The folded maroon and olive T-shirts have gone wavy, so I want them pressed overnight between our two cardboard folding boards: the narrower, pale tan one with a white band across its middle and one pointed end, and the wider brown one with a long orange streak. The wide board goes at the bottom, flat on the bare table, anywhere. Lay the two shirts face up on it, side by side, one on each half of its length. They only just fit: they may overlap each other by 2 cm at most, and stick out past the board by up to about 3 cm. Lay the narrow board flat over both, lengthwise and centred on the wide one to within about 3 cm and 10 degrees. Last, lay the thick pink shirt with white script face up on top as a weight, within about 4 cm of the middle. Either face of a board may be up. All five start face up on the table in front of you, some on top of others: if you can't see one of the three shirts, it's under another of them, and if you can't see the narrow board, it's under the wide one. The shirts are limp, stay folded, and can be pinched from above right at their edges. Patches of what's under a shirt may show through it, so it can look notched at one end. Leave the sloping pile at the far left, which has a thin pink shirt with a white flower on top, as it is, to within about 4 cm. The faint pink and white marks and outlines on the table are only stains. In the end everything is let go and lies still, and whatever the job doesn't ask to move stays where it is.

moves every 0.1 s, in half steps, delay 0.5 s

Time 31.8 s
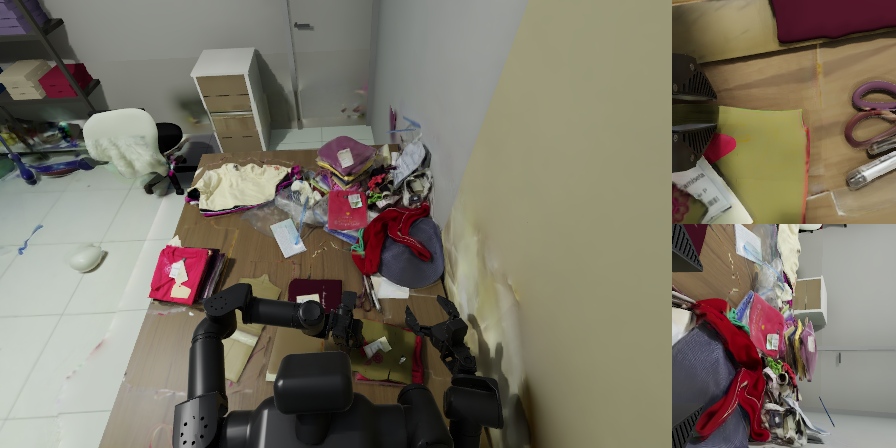C551 R563743369468524592595502532108e563763236 L510789346511599504597491478022e414715339

L501504494498500499485
L501504494500500500486
L501504494500502500487
L501504494497502501488
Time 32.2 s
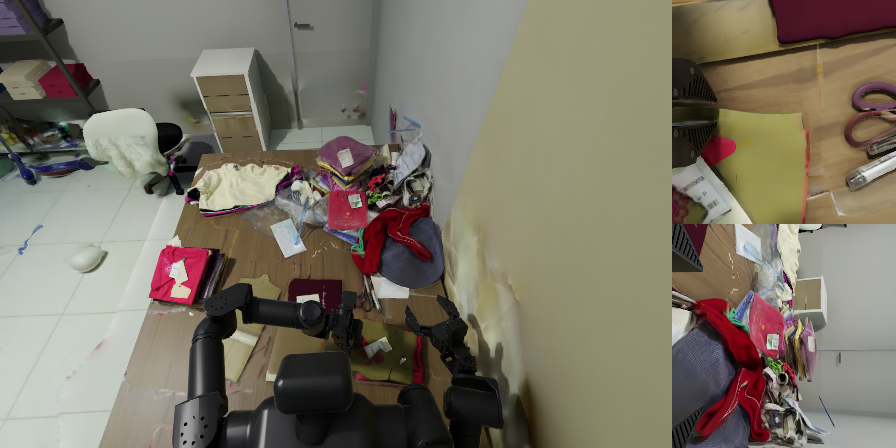C551 R563743369468524592595502532108e563763236 L510789346510599504597491478016e414715339

L501504494
L501504494
L501502494
L501502494
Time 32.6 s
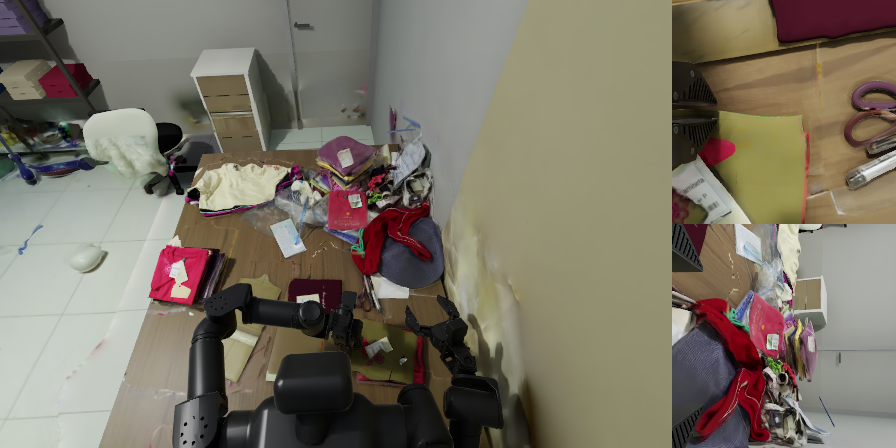C551 R563743369468524592595502532108e563763236 L510789346511599505597491478012e414715339

L501502494
L501502494
L501502494
L501488494
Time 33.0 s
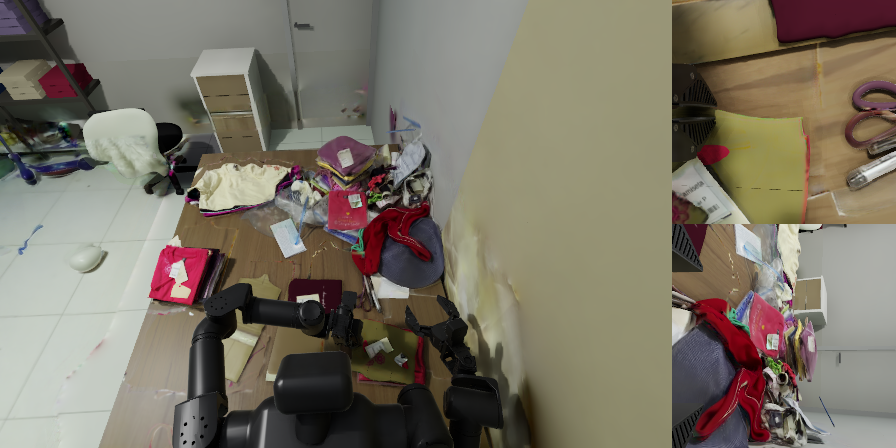C551 R563743369468524592595502532108e563763236 L510790346510599504597491478010e414715339

L501474494
L503480495
L502490496
L501498498
hold
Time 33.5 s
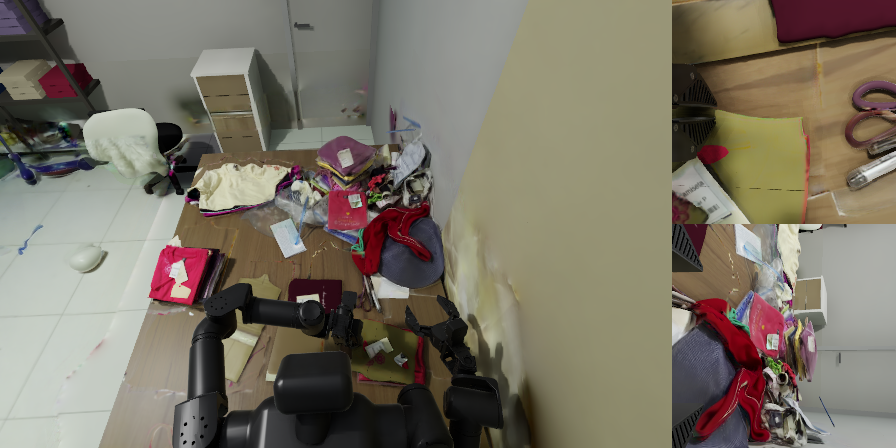C551 R563743369468524592595502532108e563763236 L510790346510599504597491478010e414715339

hold
hold
hold
hold
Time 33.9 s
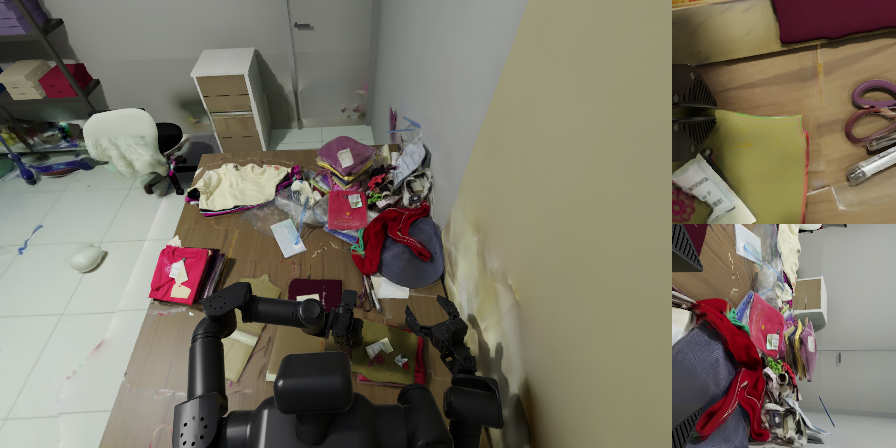C551 R563743369468524592595502532108e563763236 L510787346510599504597491478009e414714339

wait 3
L505466498499500493491
L508432497498500486491
L514406498496500471491
L519400498493500463491
L517398497491500458491
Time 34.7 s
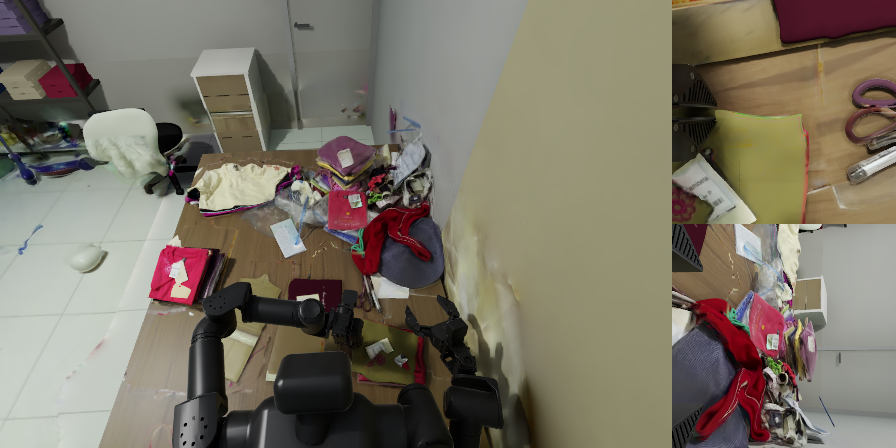C551 R563743369468524592595502532108e563763236 L510787345510599503597491478009e413713339

L519396498490500455491e440528476
L516398499490498455491e448544473
L520398496488498455491
L520396496490500455491
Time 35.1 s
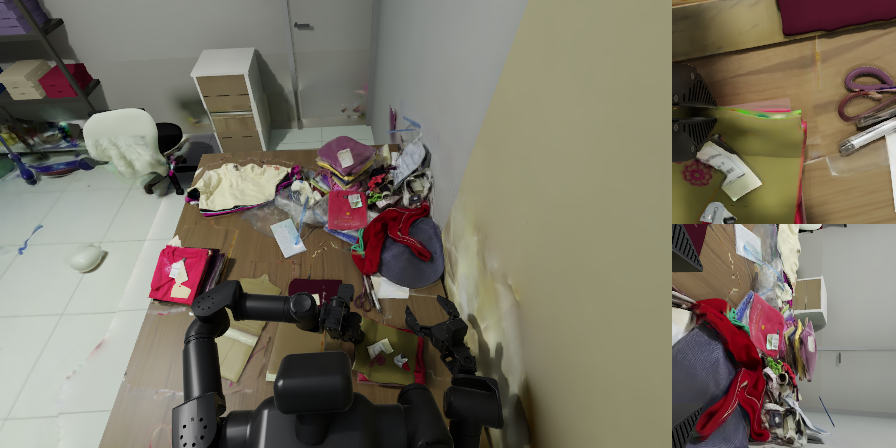C551 R563743369468524592595502532108e563763236 L512773344524597500595477478009e407712338

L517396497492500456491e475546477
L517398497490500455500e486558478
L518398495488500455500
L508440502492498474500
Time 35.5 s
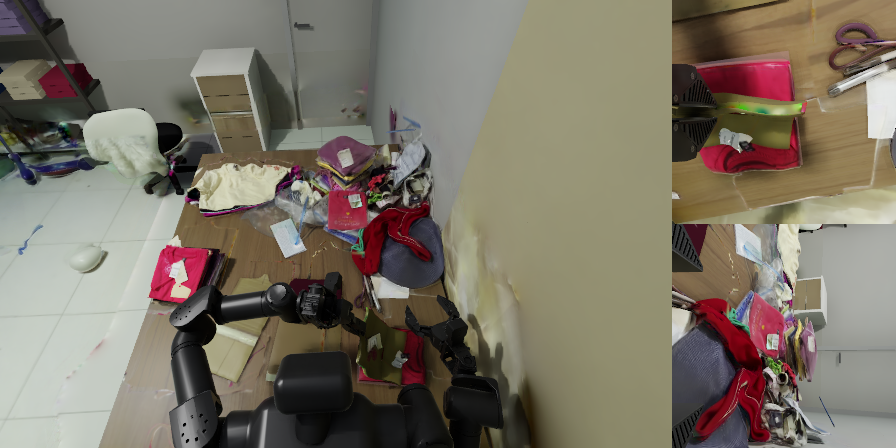C551 R563743369468524592595502532108e563763236 L516752343552585493583447481009e397716334

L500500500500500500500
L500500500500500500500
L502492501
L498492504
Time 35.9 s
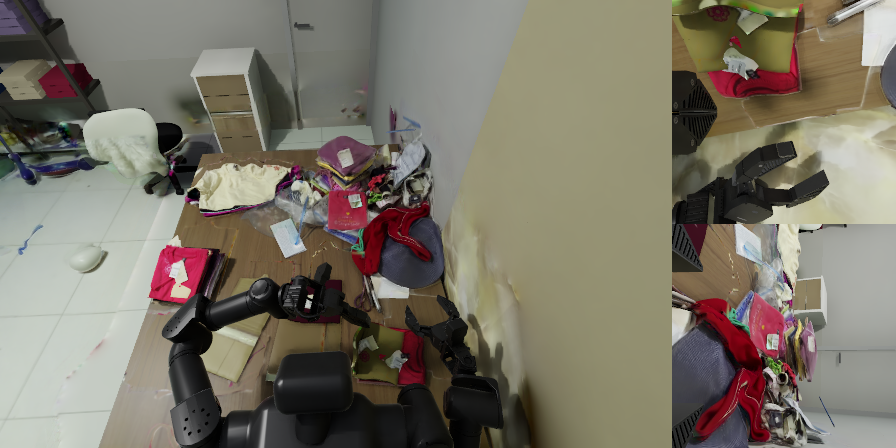C551 R563743369468524592595502532108e563763236 L521731342576563487562423485000e392723330

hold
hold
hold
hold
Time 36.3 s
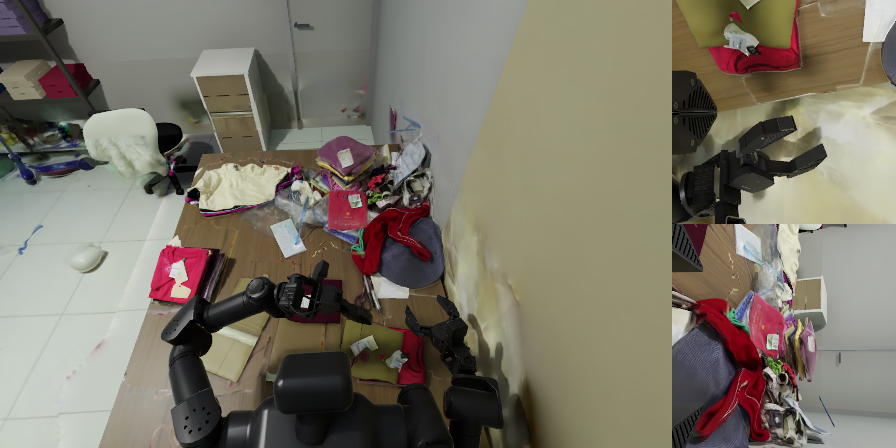C551 R563743369468524592595502532108e563763236 L521726342580558486557419486000e391724329

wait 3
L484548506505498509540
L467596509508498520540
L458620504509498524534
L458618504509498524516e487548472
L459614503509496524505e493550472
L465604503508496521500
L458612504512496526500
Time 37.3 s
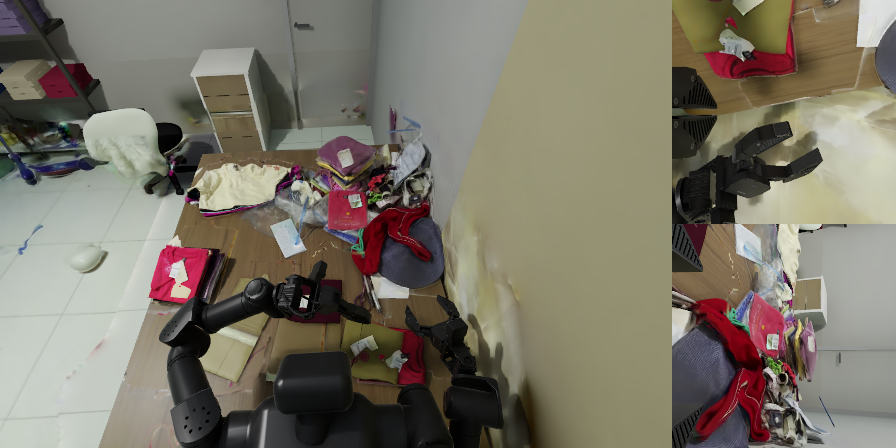C551 R563743369468524592595502532108e563763236 L519731343578561489559421485015e390725327

L451626505514496531500
L453620502511496532500
L458608504510496531500e505532485
L471580501507496523500e508526488
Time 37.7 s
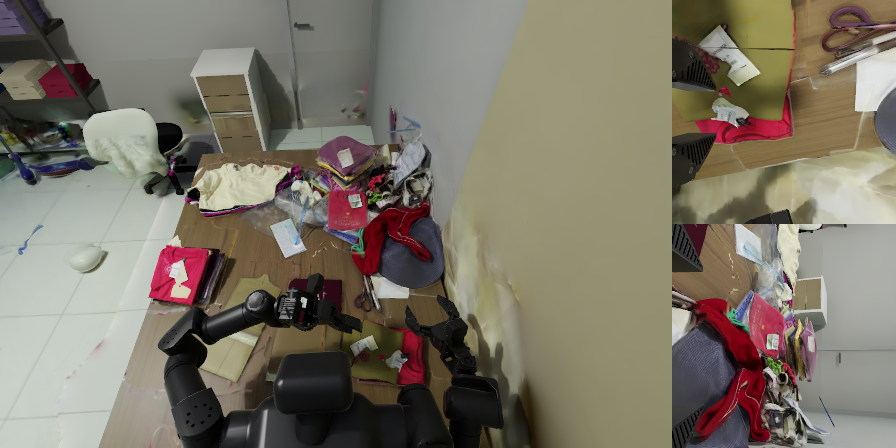C551 R563743369468524592595502532108e563763236 L512752345569573495571432482039e387732323

L481558498504498515500
L488528501503498508500
L496512498
hold
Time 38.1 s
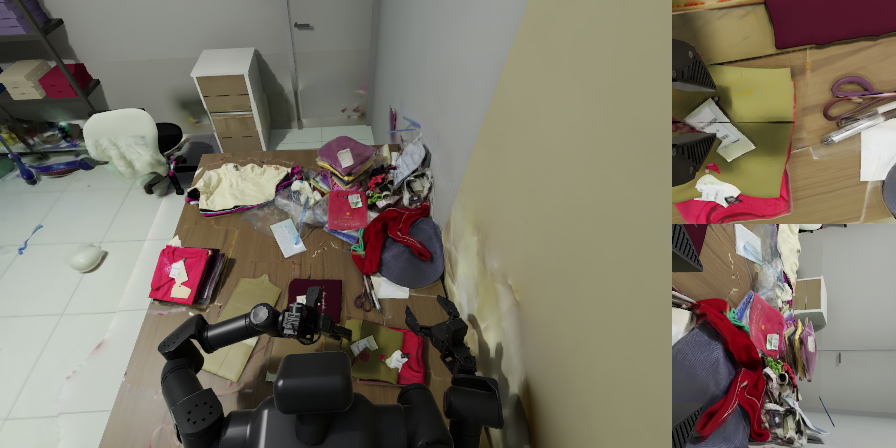C551 R563743369468524592595502532108e563763236 L501778348550586506585452478039e385736319

hold
hold
hold
L503504499
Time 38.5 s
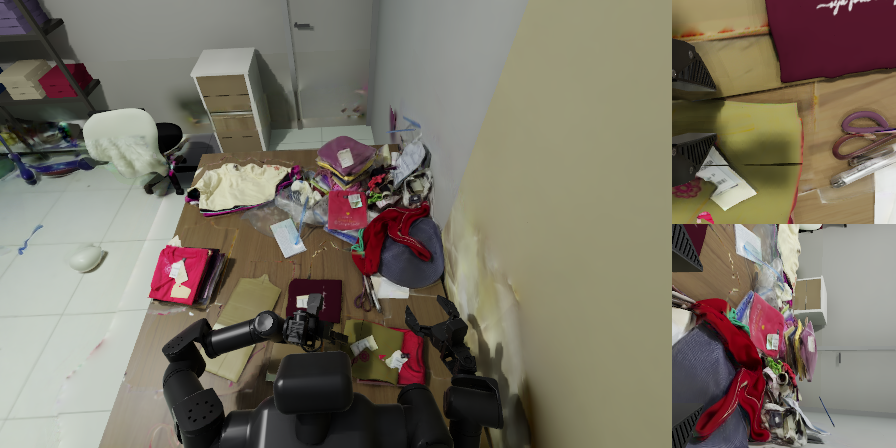C551 R563743369468524592595502532108e563763236 L498787347542590509589461478039e386739318

L505508498
L506510496
L505512498
L502514501
L502512501
L499514502
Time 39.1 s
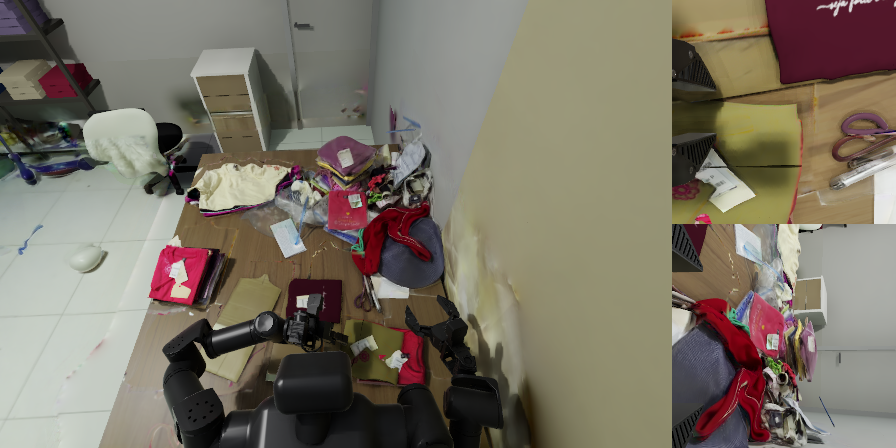C551 R563743369468524592595502532108e563763236 L498788347541591510590461478039e386739318

L500514500
L500514500
L500514500
L499514502
